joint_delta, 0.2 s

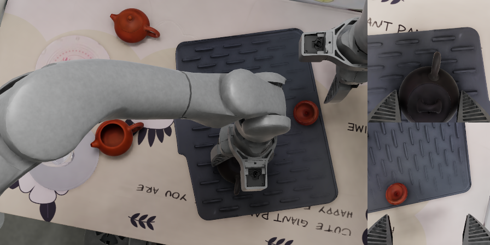R joints 30 -45 -119 -91 19 -33 58, 451 -243 127, 14 -2 -99, 98 14 14, 119. L joints -23 -3 126 -76 -15 -6 -56, 254 -100 27, -8 -1 -100, -21 98 0, 98. Base. Camera 91 -9 1035, 22 4 -98, 17 -98 0

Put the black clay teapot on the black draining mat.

L501500500500500500500522 B500500500
